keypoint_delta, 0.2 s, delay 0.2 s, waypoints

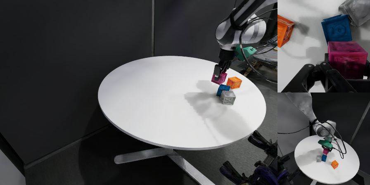R 433 430 757, -2 100 2, -78 0 -63, 54. Camera 533, -2 56 83, 100 4 0

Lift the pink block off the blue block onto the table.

R443491457473500470535501521
